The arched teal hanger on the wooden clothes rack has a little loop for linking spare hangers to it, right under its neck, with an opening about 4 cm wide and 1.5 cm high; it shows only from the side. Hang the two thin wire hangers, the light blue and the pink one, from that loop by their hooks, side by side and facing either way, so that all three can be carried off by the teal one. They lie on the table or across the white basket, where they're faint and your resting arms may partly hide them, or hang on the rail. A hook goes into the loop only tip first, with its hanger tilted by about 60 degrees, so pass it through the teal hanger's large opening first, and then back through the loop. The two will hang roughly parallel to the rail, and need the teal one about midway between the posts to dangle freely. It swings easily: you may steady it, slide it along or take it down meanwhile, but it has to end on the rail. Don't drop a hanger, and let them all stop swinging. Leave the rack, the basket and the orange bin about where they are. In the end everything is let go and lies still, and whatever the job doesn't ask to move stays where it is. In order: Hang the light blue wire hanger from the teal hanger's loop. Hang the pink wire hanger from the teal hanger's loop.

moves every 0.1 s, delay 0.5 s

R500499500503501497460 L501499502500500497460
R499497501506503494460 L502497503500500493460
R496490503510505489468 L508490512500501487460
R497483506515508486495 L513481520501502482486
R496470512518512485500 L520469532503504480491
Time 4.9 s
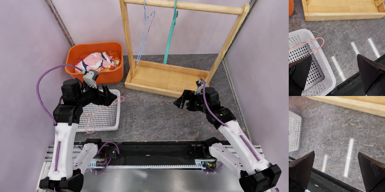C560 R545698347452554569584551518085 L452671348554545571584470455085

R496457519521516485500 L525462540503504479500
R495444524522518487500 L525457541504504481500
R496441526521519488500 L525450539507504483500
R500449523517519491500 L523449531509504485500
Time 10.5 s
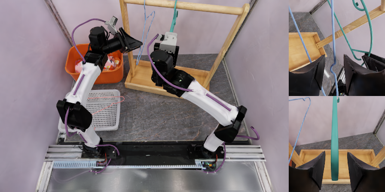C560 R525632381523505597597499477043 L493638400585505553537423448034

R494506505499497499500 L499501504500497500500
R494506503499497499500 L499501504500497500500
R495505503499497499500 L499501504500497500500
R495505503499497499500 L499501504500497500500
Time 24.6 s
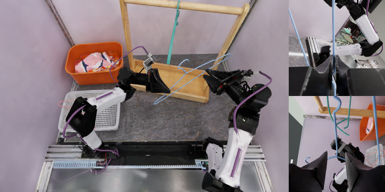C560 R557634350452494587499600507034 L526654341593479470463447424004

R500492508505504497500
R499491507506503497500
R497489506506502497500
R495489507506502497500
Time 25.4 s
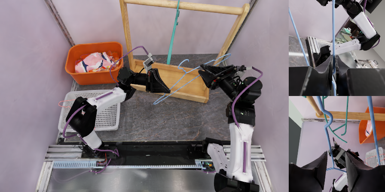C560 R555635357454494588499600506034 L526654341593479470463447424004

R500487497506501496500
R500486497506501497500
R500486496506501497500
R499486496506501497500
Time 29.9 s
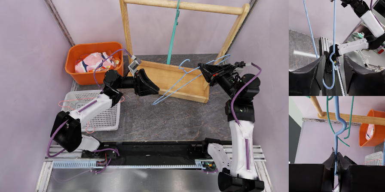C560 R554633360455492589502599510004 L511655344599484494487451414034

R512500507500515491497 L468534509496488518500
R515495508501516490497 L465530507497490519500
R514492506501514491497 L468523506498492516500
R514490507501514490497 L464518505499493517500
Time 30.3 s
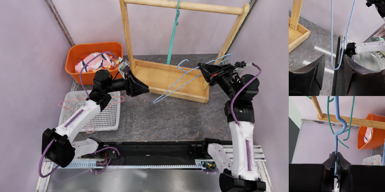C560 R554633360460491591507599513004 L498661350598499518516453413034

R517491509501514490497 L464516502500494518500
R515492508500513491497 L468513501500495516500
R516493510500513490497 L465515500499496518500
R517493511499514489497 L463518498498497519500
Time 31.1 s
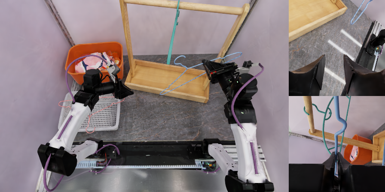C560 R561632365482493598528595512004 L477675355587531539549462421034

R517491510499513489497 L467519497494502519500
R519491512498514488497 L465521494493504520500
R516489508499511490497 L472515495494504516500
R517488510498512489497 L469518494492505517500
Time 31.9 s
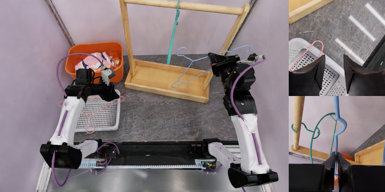C560 R570630374504497600548588500004 L455686356567563540563481425034

R517492514494517485497 L470521488485513519500
R515494509495514489497 L479514490488510513500
R514494508495513489497 L482512490488510511500
R511494507495512490497 L486510490488510509500
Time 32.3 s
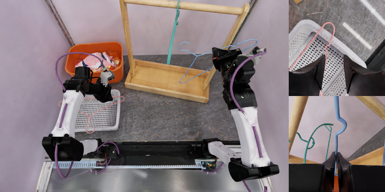C560 R574628379516499599557581492004 L445692355554578532562488423034

R507493507495511490497 L488508492488510508500
R505495507495510492497 L491509492488509506500
R504497506495509493497 L495508492489507504500
R503497506496507494497 L498507492490506503500
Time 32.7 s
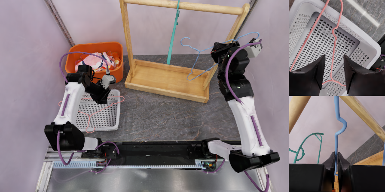C560 R578627384529500596565573480004 L438698354542589518555490417034

R502497506496506495497 L499506493491506502500
R501497506497506495497 L500506493491506502500
R500496506497505496497 L501505493492506501500
R500497503498504497497 L503503494493504500500
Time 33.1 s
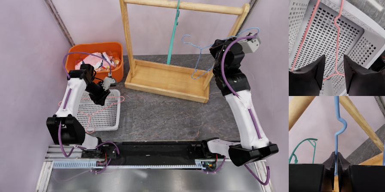C560 R579626387537501593569567472004 L434702353535594507549488414034

R501495500499503498497 L504500494494502499500
R502495498 L505499494494501498500
R501494498 L505498494495500498500
R500494498 L505498495495500497500
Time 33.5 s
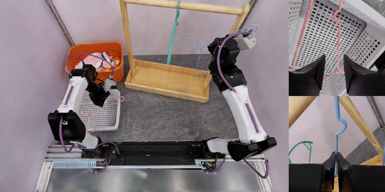C560 R579627390542502591570562466004 L432704353530595501546486412034

R500494498 L505498495495500497500
R500495499 L505498495495500497500
L505499496497500497500
R499503500 L505499497498500497500
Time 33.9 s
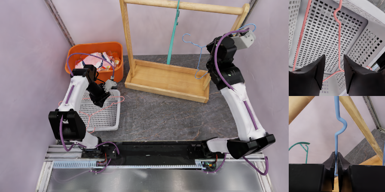C560 R579627390544502590571561464004 L432705353529596500544486411034

R499505501 L505499498
R499504501 L503499500
R500503500 L502499501
hold
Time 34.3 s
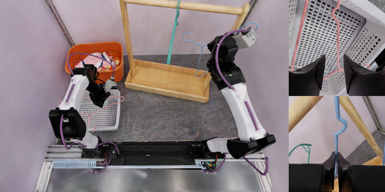C560 R580624389544500590570562465004 L432705352529596496544483412034

hold
hold
hold
R492499502 L502508500
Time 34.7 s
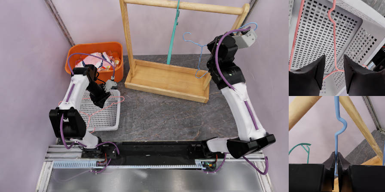C560 R579625390544502590571561464004 L433704351531595495544481412034

R485499504 L505515500502500500500
R474499508 L507522499
R468498511 L508527497
R467497511 L508526500503498500500
R469496509502502501497 L507524502504497500500
R473494508503503501497 L505516503505497500500
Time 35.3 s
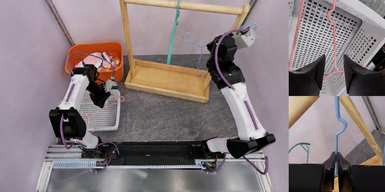C560 R578626390544502590571561464004 L433705351532595495543481412034

R476491508504504502497 L503509503505497500500
R479487510504504502497 L501503503504497500500
R481486513503504502497 L501501501503498500500
R488486515503502502497 L501502499502498500500
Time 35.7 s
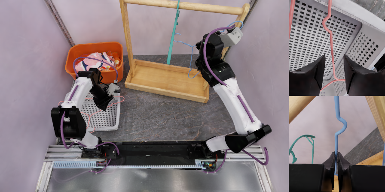C560 R565627393541504591573559465004 L436713350532595492542479412034

R493489517502500501497 L501502499
R499494517500498500497 L500502499502498500466
R501495517499496500497 L500501499501499500466
R503498514499496499497 L500500500501499500478
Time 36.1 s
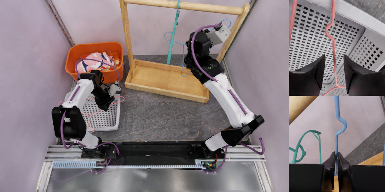C560 R557625397542502591572560465004 L436715351532595494542481411034

R504500513499496499497
R503502511499496499497
R502502510499497499497
R504501509
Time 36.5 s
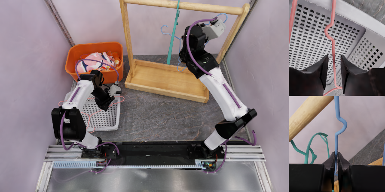C560 R554621401542500591571562467004 L437715350532595496544482412004

R506501507499499500497
R506500506
R508500505499501500497
R509501505
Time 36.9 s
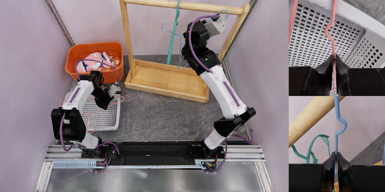C560 R555621404540501592572561468004 L437715350532595497544482412004

R507502505
R506503505
R503502504
R502502504
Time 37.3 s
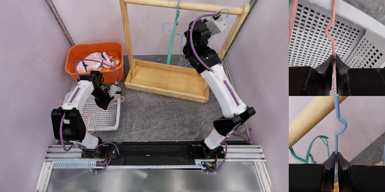C560 R557621405540501592572561468004 L437715350532595497544482412004

R501502504
R501502504
R501501503
R501500502
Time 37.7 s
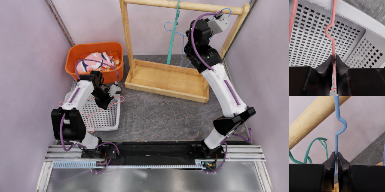C560 R558621405541501591572561467004 L437715350532595497544482412004

hold
hold
hold
hold
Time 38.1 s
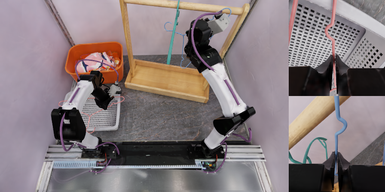C560 R559621406541502591572560467004 L437715350532595497544482412004

hold
R501499499
R503498499501501501497
R505498500
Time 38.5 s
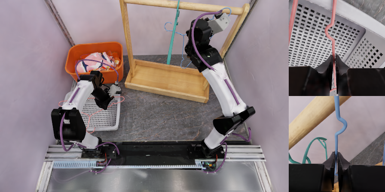C560 R559621406540502592573560467004 L437715350532595497544482412004

R507498500501502500497
R508498500
R508498500501502500497
R508498500
R508498500501502501497
R508498500501502501497
R507498500501502501497
R507498500
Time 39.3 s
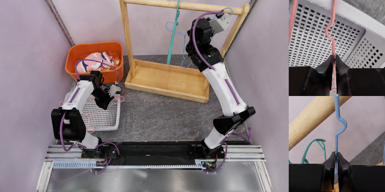C560 R561621407542502591572560466004 L437715350532595497544482412004

R508498500501502500497
R508497499501502500497
R508498500501503500497
R505498499
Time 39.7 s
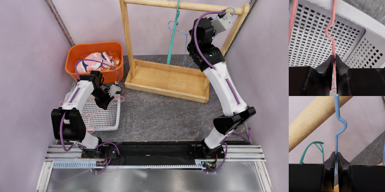C560 R563621407544502590571560464004 L437715350532595497544482412004

R504498499
R502498499
R502498499
R502498499
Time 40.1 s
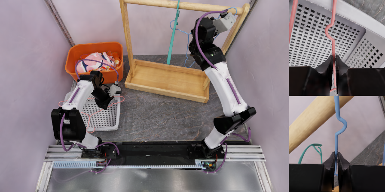C560 R565621407545502589571560463004 L437715350532595497544482412004

R502498499
R502498499
R502498499
R502498499
R501499499
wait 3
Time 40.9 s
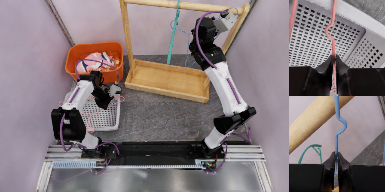C560 R566621408545501589570561463004 L437715350532595497544482412004

hold
hold
hold
R501503499500499502497 L500486500
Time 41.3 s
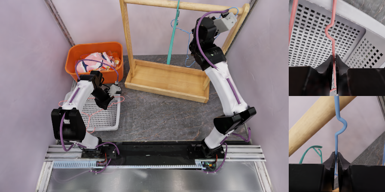C560 R566621408546501589570561463004 L437715350532595497544482412004

R502506499500498504497 L500472500
R503509498500498506497 L502458503501499501496
R503508497501497508497 L503448505
R503508496502496509497 L504447502500498502496
R500507496501496507497 L502464495497498502496
R499511497502496511497 L502469496500493505496
R499514498502496514497 L502471499504488507496
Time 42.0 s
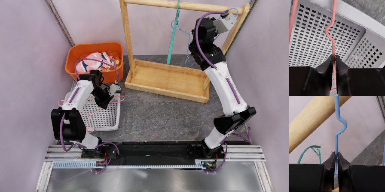C560 R567623408547502588569562462004 L437710352532595500544485412004

R498521498502497518497 L504463508510483508496
R497522497502498521497 L504455515516481508496
R495524496502499522497 L504453519519478507496
R493525497502499523497 L504453522520477506496
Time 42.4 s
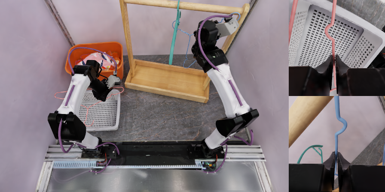C560 R568624407546503589565567464004 L439697355532595505545489411004

R493525496502499524497 L504455526521476503496
R493525496501500524497 L505456530522476501496
R493525496501500524497 L505456533524476499496
R493525497502499524497 L507455535525476497496
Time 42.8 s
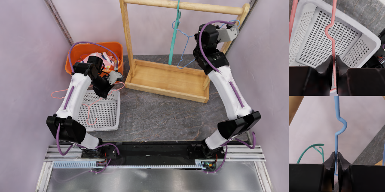C560 R568630407544509589553578466004 L442686357526595518555501417004

R493526498503498524497 L508455536526476495496
R492525499504497523497 L508453538526476493496
R490524501505498523497 L509453539526476492496
R487524503505498523497 L509452540527477490496
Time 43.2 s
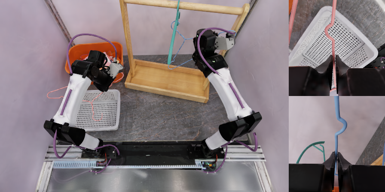C560 R565637406543516589536588467004 L445676362520591537569514429004

R485523506506498522497 L510455541526478488496
R484523508507497522497 L511458542526478487496
R485521511510495519497 L511457542526479485496
R487520515512494516497 L512455542527479484496
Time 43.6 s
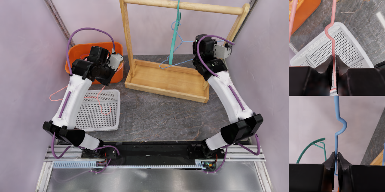C560 R564644406538521590516594471004 L450666368516581556581522445004

R489518518514494514497 L512455542527480482496
R491516521516494512497 L512455541526480481496
R491515523517494511497 L512457540525481480496
R489514525518494511497 L512460539524482480496
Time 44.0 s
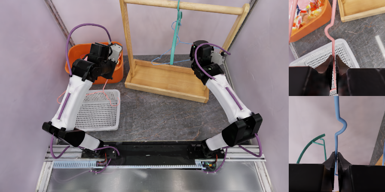C560 R560650408534521592497598479004 L454659375514569571590521462004

R490510521513495508497 L512463538524483479496
R493506514508496505497 L512467537523483478496
R496504507503497502497 L512469536522484477496
R498504504 L511467534523485476496
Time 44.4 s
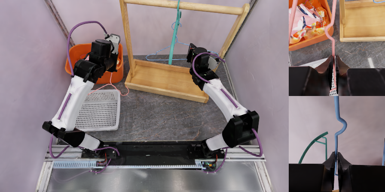C560 R558654412528511595485599493004 L458650383512552585597512478004

R497504504 L511466533523486475496
R496505504 L511467531523486474496
R496505504 L510467529522487473496
R497505503 L510467528522488472496
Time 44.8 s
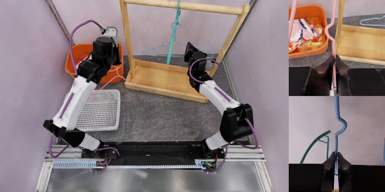C560 R556656416525502597480598503004 L463644390510536593599498490004

R498504502 L509469526522489472496
R500504500 L509472524521489472496
R500503500 L509473522521490471496
R501503500 L508473521521491470496
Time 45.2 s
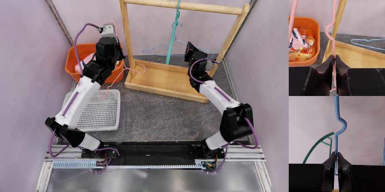C560 R556655417524501597479598504004 L467639397507519598598479497004

R501503500 L507474519520492470496
R501503500 L505476516519492471496
R501503500 L503478512516493476496
R501503500 L502481510514494480496
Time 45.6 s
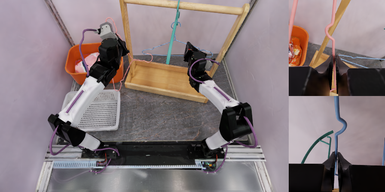C560 R555656417523501597478598504004 L471636402503504600591458499004

R501503500 L502483509512495482496
R500503500 L503486509512495483496
R500503500 L504489510511496484496
R500502500 L504492509509496486496
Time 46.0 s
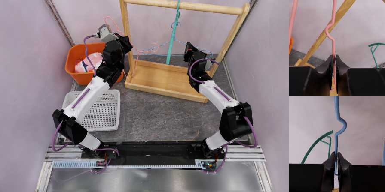C560 R555656417523501597478598504004 L475633407499491600580440496004

R500502500 L501493507507496489496
R500502500 L498493504505496492496
R500502500 L497493502504497494496
R500502500 L497495503504497495496
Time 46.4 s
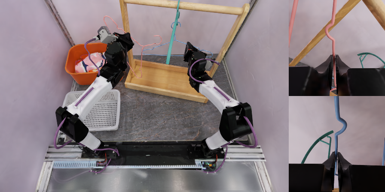C560 R555656417523501597478598504004 L476630409495483598571431492004

R500502500 L497496503503497496496
R500502500 L498497503503497496496
R500502500 L499500502
R500502500
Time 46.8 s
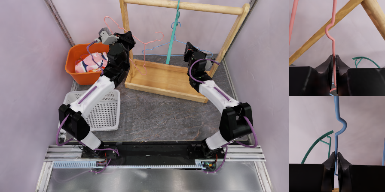C560 R555656417523501597478598504004 L477629410493481598568427490004

R500502500
R500502500
R500502500
R500502500
